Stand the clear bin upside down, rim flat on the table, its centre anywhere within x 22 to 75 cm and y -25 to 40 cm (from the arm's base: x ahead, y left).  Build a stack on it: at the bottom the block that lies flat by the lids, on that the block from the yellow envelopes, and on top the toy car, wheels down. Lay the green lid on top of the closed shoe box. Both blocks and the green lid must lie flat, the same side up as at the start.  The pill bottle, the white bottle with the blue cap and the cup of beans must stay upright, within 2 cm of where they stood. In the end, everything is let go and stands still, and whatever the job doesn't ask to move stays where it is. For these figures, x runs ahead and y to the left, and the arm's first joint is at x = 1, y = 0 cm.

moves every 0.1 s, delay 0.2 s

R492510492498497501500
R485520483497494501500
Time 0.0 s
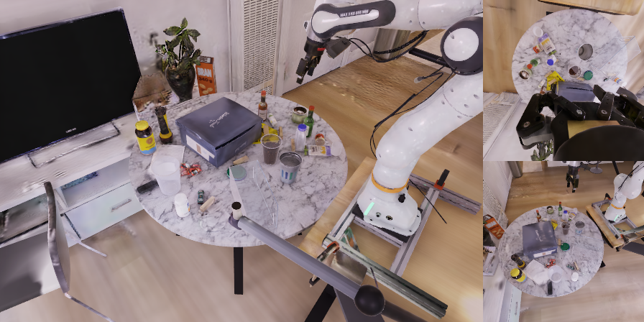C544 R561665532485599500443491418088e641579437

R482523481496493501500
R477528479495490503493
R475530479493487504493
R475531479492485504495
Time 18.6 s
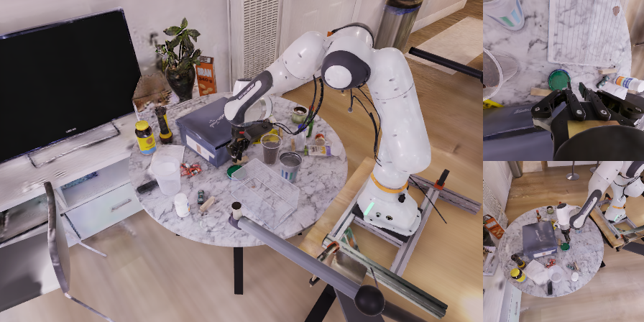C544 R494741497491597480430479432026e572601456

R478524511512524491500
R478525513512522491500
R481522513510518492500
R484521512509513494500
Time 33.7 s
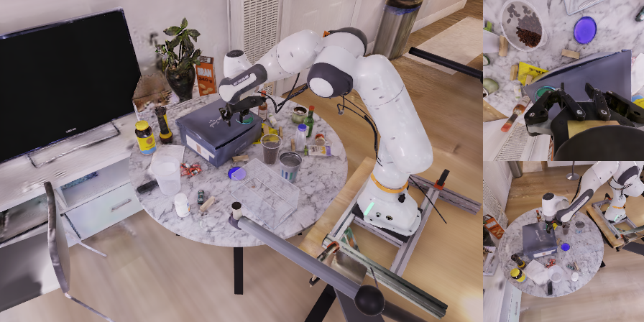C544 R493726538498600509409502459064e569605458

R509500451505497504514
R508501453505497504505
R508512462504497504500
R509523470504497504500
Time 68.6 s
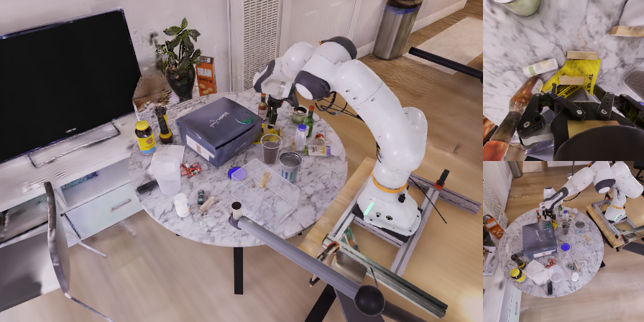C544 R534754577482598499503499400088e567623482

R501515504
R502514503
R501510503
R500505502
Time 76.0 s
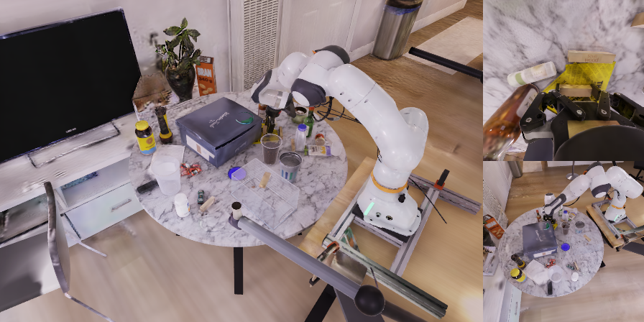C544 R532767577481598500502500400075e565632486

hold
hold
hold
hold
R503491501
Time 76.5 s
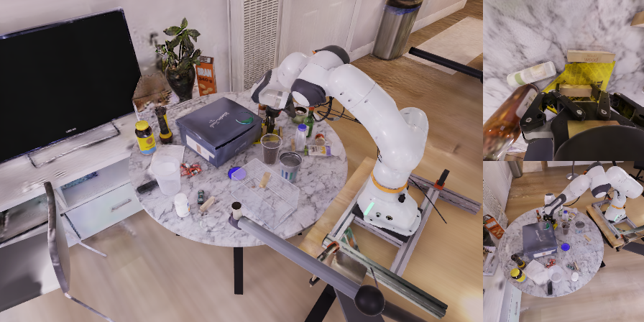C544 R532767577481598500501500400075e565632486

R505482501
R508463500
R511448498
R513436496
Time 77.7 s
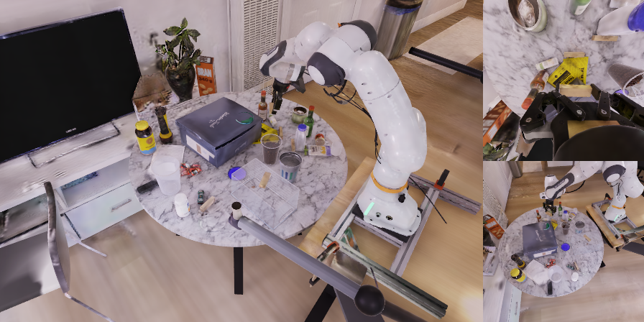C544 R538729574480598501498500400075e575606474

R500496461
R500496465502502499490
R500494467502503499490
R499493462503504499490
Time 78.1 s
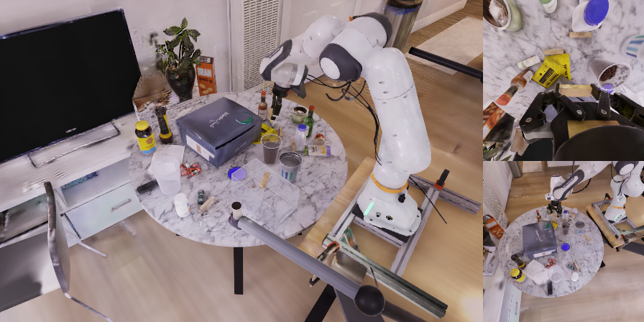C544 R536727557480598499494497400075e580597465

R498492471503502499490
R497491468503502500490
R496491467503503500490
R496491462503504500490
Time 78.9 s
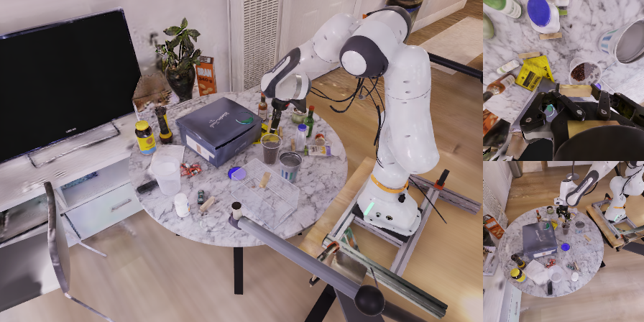C544 R534727533482598500486498401075e589588454

R494490473503502501490
R492490471502502502490
R492490470502503502490
R492490465503503502490
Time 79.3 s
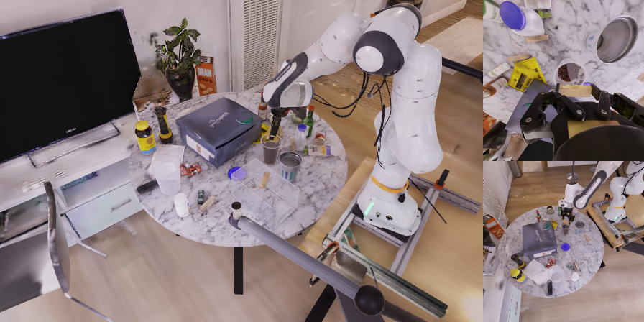C544 R533727521483598501483498402075e595585451

R492490474503502502490
R490490471502502503490
R489490469502503503490
R488490464502504503490
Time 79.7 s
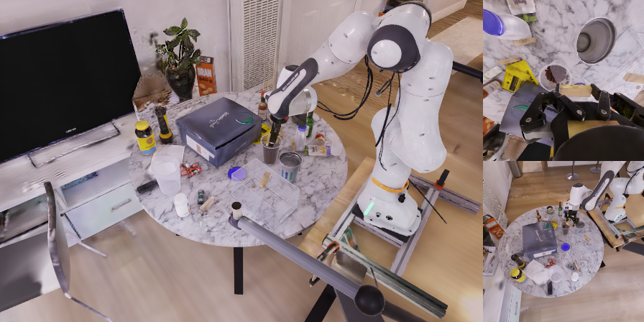C544 R532726512484599502480498402075e601583451

R489490473502503504490
R488490471502503504490
R488489470502503504490
R486489464502504504490
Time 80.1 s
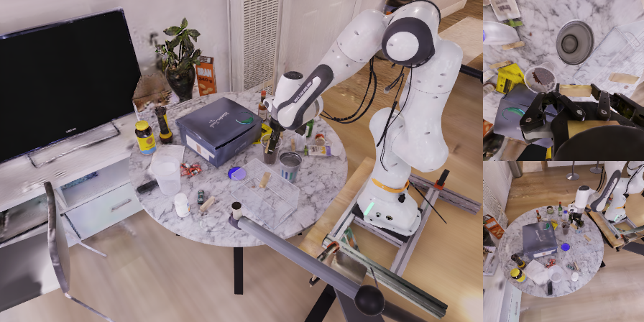C544 R531726500485599503476499403075e608581452

R486490474502503504490
R487490474502503504490
R487490473502504504490
R487491467502504504490
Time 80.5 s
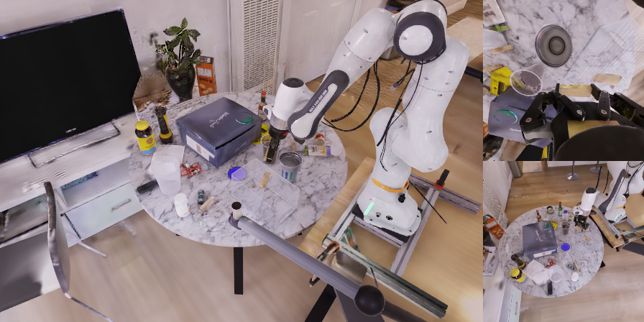C544 R530726487485599504472499404075e613580454

R489492476502503503490
R489493475502503503490
R488493474502503503490
R487494471502504503490
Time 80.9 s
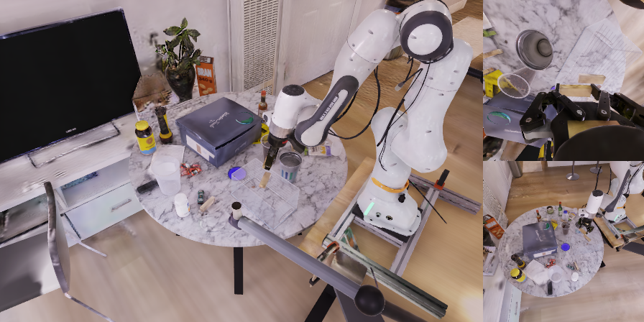C544 R528725476484599504469499405075e615579453

R488494477502503503490
R490502486502502503490
R491507494502501502490
R492511499
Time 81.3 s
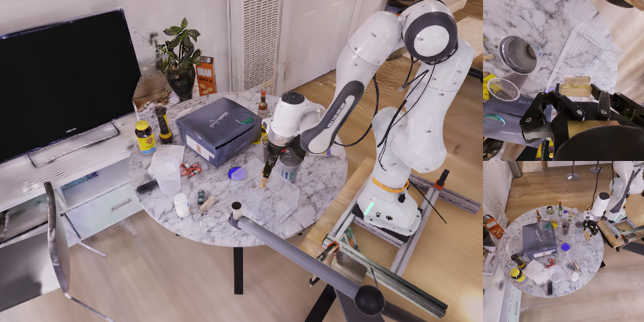C544 R527725466484599505465499406075e615579452

R491514501
R490514501
R489511502
R489510503
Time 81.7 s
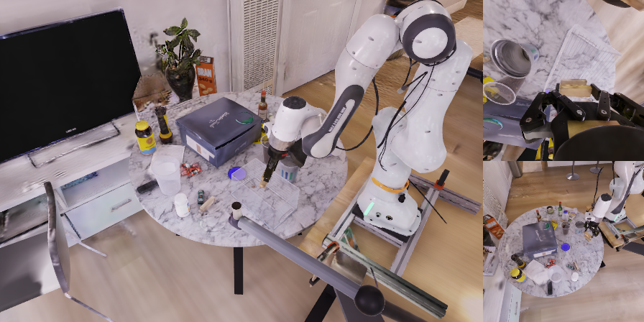C544 R527728464483598505464499407075e613579451

R489509505
R489509506502498502490
R489510506502498502490
R490509506503497501490
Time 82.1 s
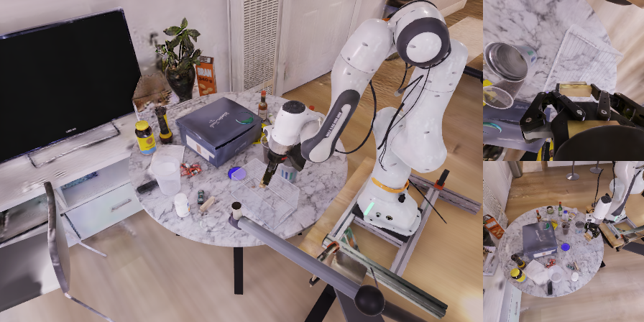C544 R527730463484599505462498407075e609580449

R490507506503497501490
R490504506503497501490
R489502507502497501490
R489500507502496502490
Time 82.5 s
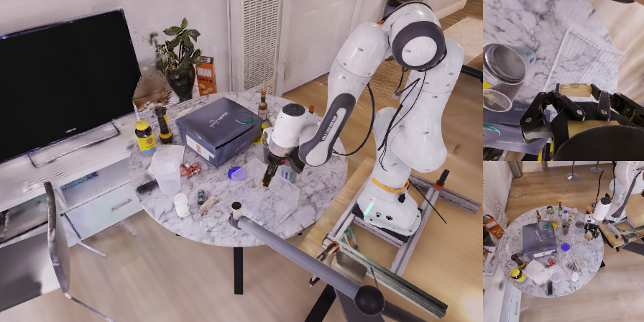C544 R527733463484599505461498408075e606581447

R489500506502496502490
R490500507503497501490
R493501506
R495500505
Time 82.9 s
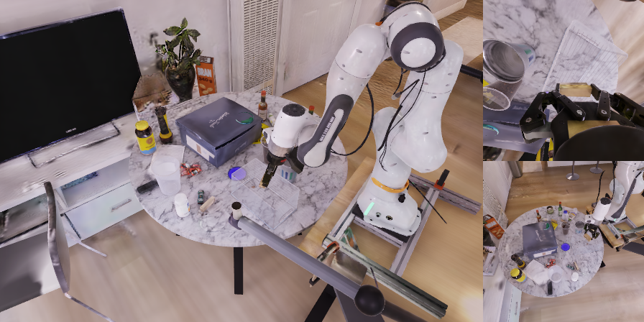C544 R526733463482598505463498407075e605581446

R498500503
hold
hold
hold
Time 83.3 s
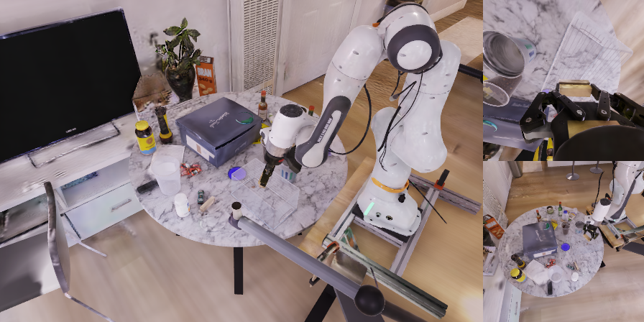C544 R524733464482598507466500406075e603582446

hold
hold
hold
hold
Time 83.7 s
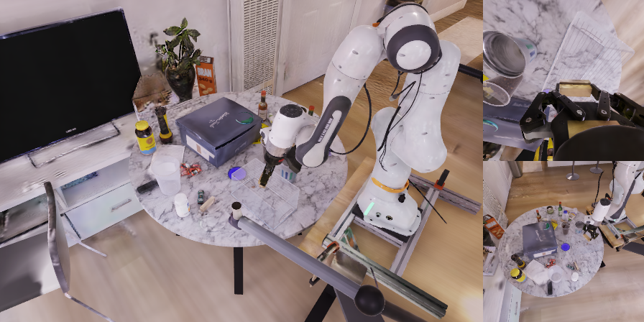C544 R524733465482598507465501406075e603582446

R503500498
R505500497
R504500497
R503500497
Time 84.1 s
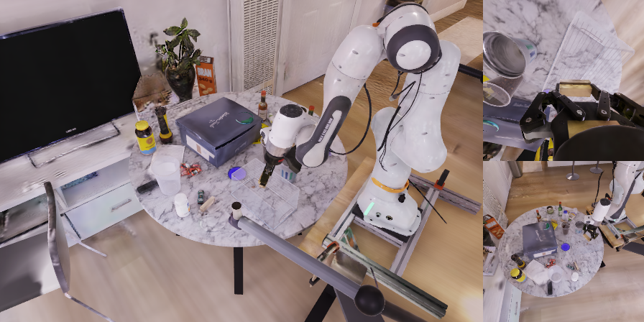C544 R524733465482598507464501407075e603582446

R502499497
R502499497
R502499497
R502499497
R502499497
R502499497
R502499497
R501499497
R501499498
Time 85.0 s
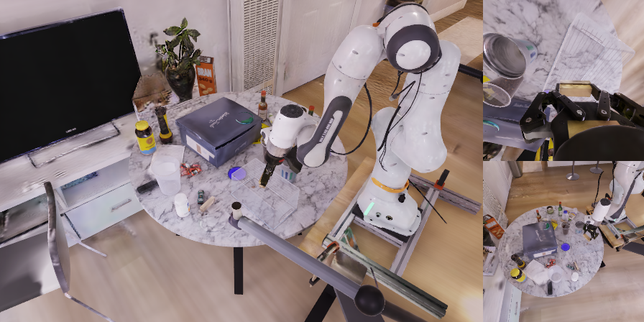C544 R525733465483598508464501407075e603582446

hold
hold
hold
hold
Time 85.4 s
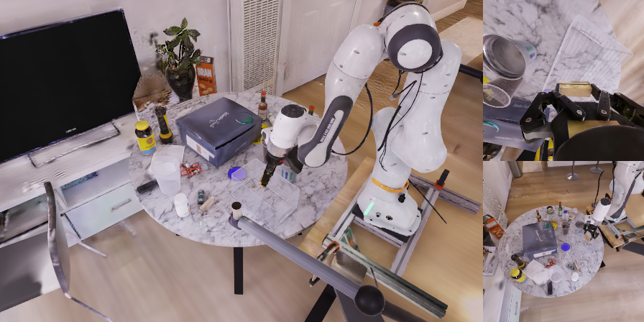C544 R525733464482598507464500407075e604581446

hold
R500500500500500500514
R500500500500500500513
R500500500500500500513
R500500500500500500507
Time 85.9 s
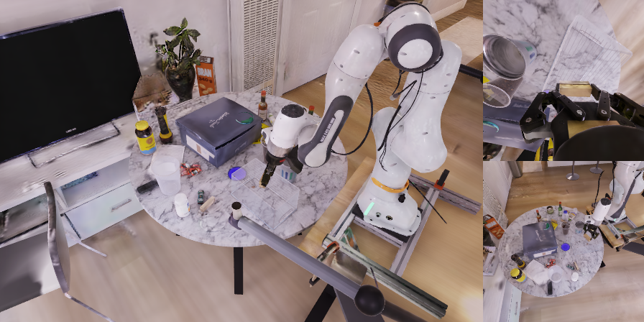C544 R525733464482598507464500407081e604581446

hold
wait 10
R502484499
R504468498500501500500
R492461499498508499500
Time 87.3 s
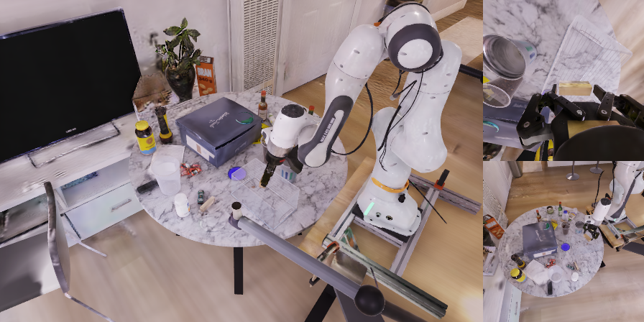C544 R525733464482598507465500406088e605581447

R479458500496516498500
R465470503496520497460
R456486504497523495460
R461499504499519495462
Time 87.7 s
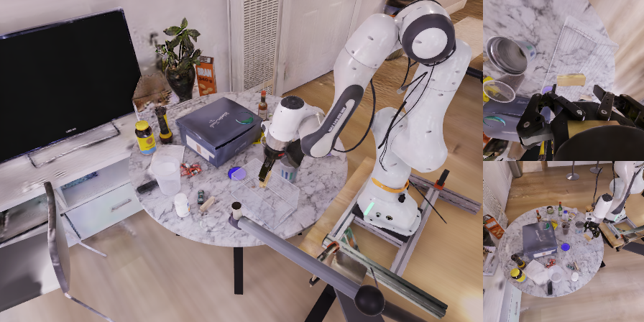C544 R522724464481598506457497410087e613580450

R458508507501519493472
R456514509501520493482
R460514509501518493492
R456514508501519493500
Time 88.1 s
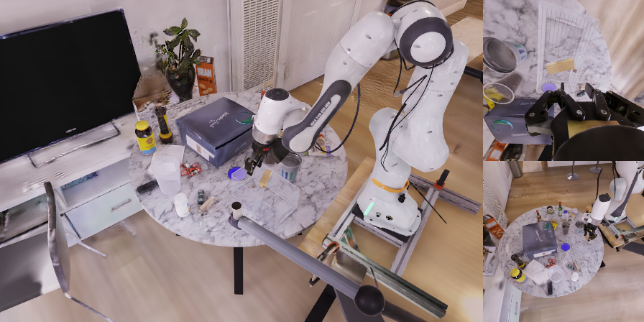C544 R511720463483598503441492420051e608580448

R453515506500521493500
R458514505500518493500
R455515505500519493500
R453516506499520493500
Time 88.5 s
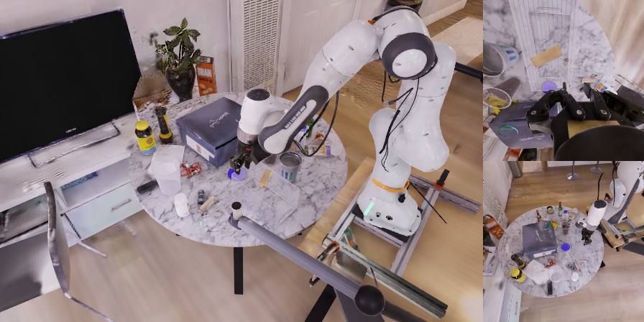C544 R498721465487599504425493434046e595584440

R459515507499518493500
R456516507499519493500
R454517507498521493500
R459516505498519494500e457532494
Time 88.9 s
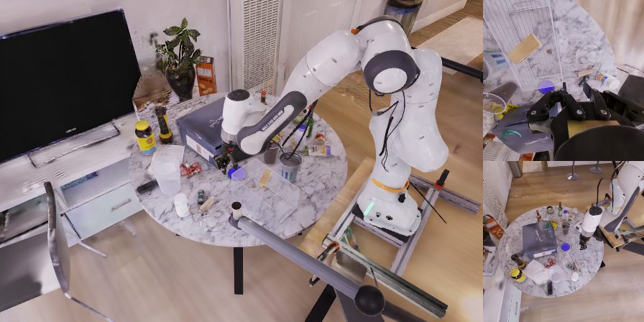C544 R488722465490599504416493447046e586589436

R456518505498519494500
R454520504497521493500
R460519504497519493500
R459527503497518494500
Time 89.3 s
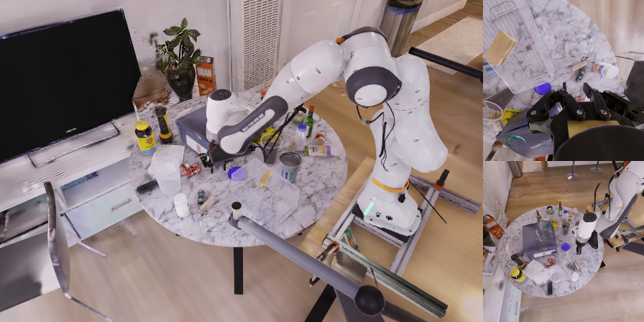C544 R475723467493600503406494466046e576597433

R459535503497518494500
R462537502497517494500
R468547502498514494500
R474554502498512494500
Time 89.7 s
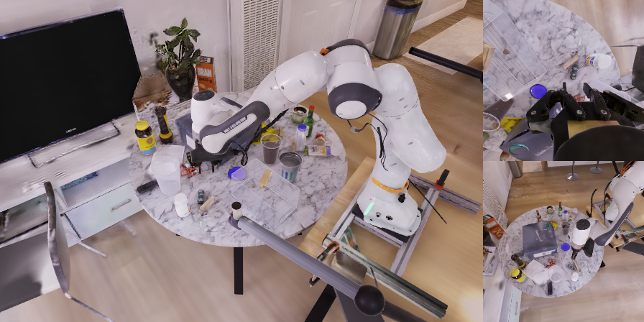C544 R465726467495600501402495481046e568604432

R482550500498509494500
R489550500499506495500
R494547499499504496500
R496543498498503496500
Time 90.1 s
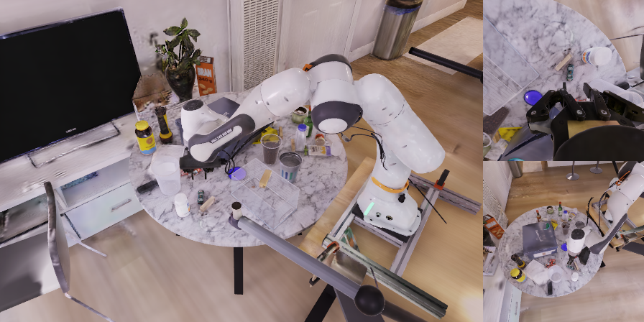C544 R458738468497600501400497491046e559615432

R496536499498503497500
R496532500499502498500
R496529500
R496528500
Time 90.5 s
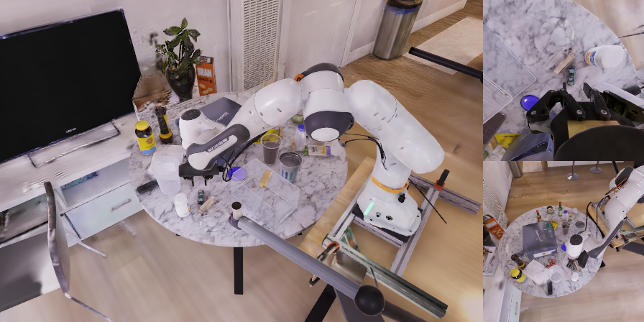C544 R458746468499600501400500491047e556621432

R496527499
R497526500
R497526500
R497525500
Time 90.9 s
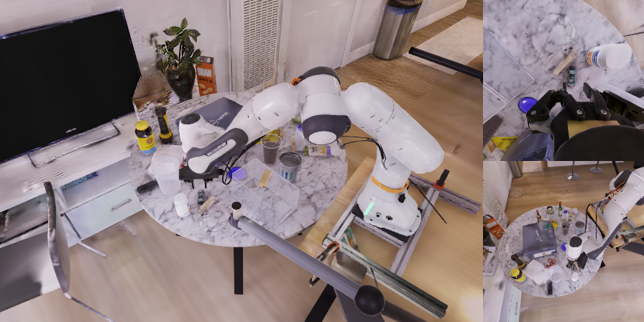C544 R458749468500600501400500491047e555623432

R497524500
R498521499
R498518499
R498516499
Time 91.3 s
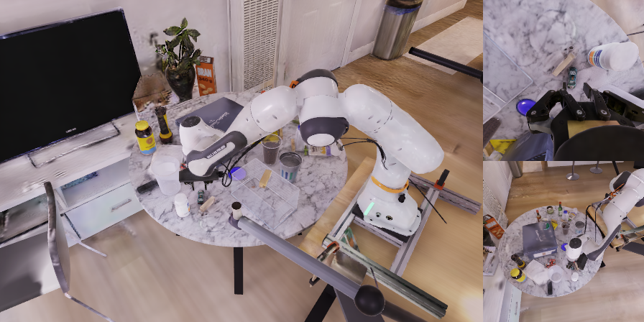C544 R458752468500600501400500492047e554625433

R498515499
R498515499
R499514500
R499510501
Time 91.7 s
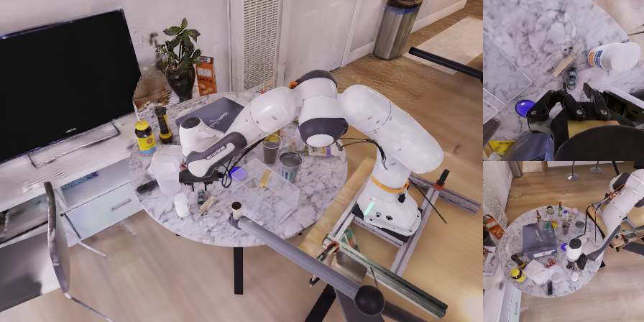C544 R457753467500600501400500492047e553626433

R498505501
R498501500
R499498499
R501498499
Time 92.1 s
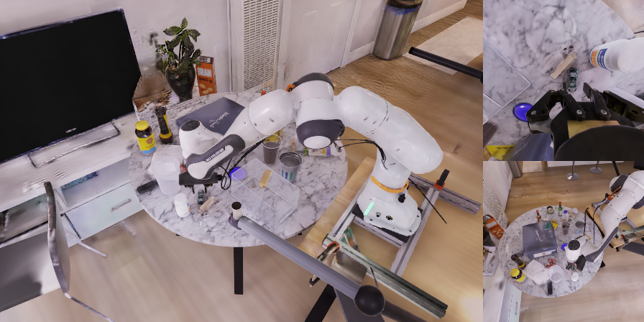C544 R457757468500600500400500493047e552628434

R502498499
R503498499
R503498499
R503498499
R503499499
R503499499
R503499499
R503498499
R503499499
R503499499
R503498499
R502498500
R502498500
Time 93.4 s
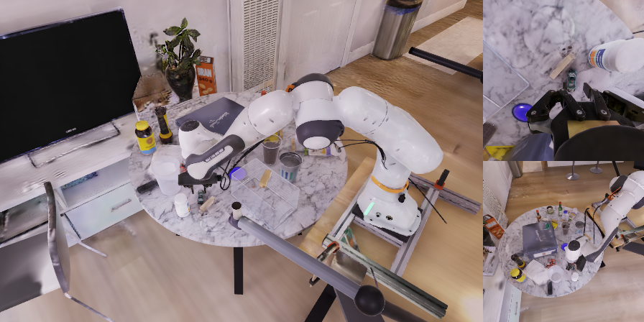C544 R457757468500600500400500493047e552629434

R501498501
hold
hold
hold
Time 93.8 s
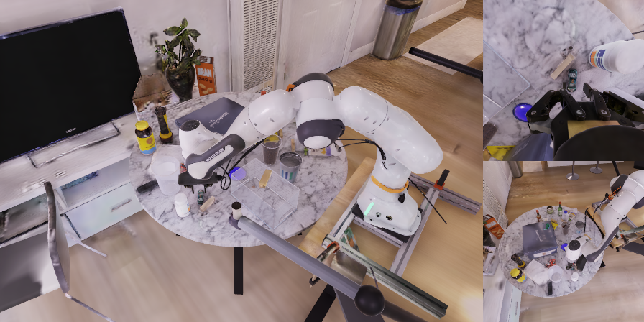C544 R457757467500600500400500493047e552628434

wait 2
R499508501
R498515502500499500500
R498518502
R496521502
R495522501
R492521502
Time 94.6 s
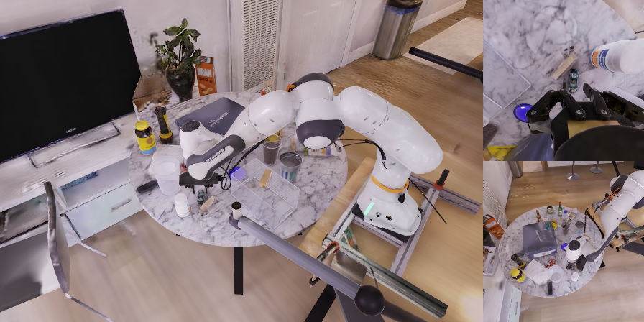C544 R458759468502600500400502493047e552629434

R490517502
R489516502500498503500
R488516502499498503500
R489518502499498503500
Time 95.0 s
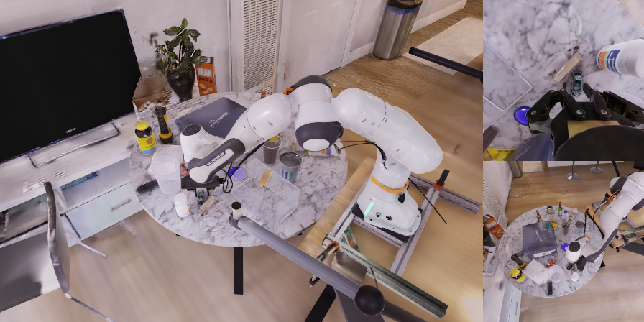C544 R460761467503600500400503493047e551630434

R489518502499498503500
R488515503500498503500
R487513503500498503500
R487510502499498503500
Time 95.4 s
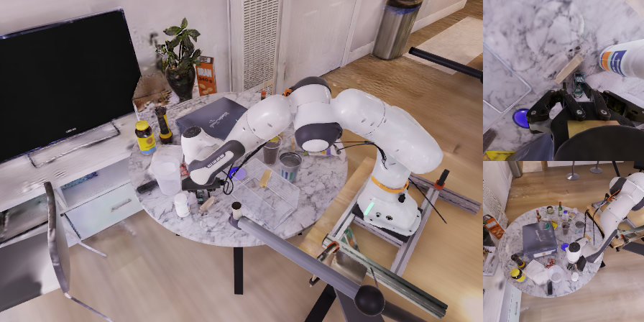C544 R460764467503600500400503493047e551631434

R487510502499499503500
R488509502499499503500
R488509502499499503500
R489509502499499503500
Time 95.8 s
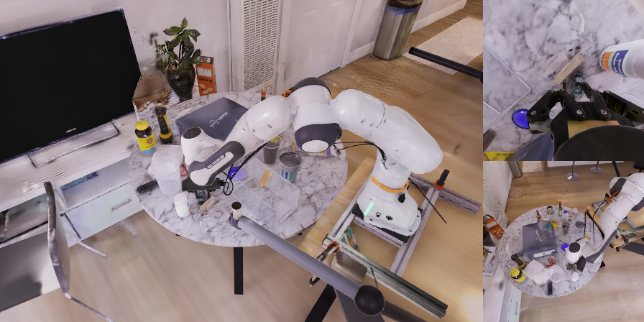C544 R460764467503600500400503493047e551632434

R492507502
R495504501
R498501500
R499498499
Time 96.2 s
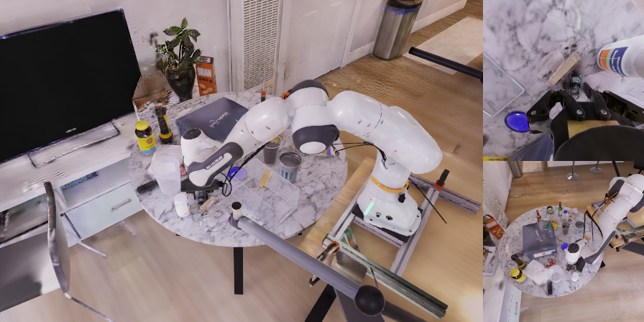C544 R457767468501600499400501492047e550634435

R500498499
R501498499
R502498499
R503499499
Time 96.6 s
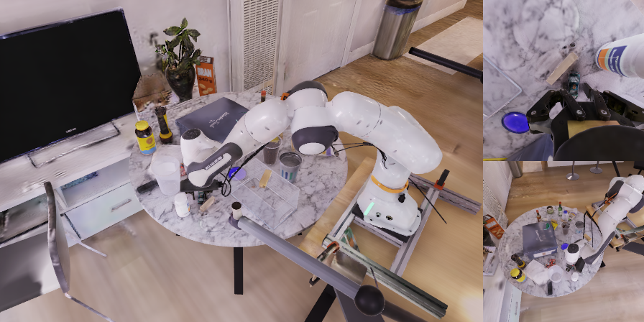C544 R456767468500600499400500492047e550635435

R503499499
R503499499
R503499499
R503499499
R503499499
R503499500
R502498500
R502498499
R501498499
R501498499
R501498500
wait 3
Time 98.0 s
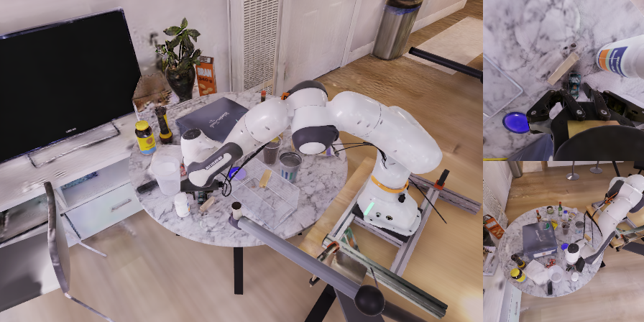C544 R457767468500600499400500492047e550635435

hold
hold
R499500500501499500460
R499500500501499500460
R499500500501500500460
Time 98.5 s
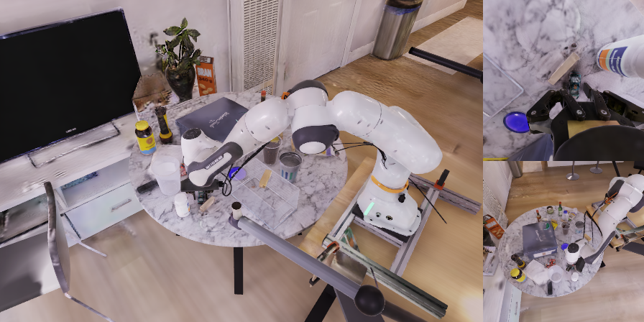C544 R457767468500600499400500492045e550634435

R499500501501500500467
R500500502501500500474
R500500503501500500474
R500500502501500500474
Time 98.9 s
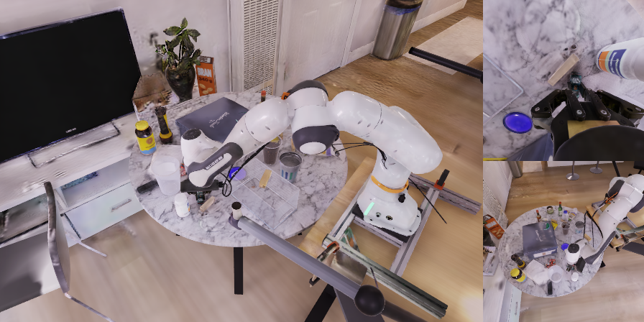C544 R457767467500600499400500491026e550634435

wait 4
R500490501
R500478501
R500459501
R502443499
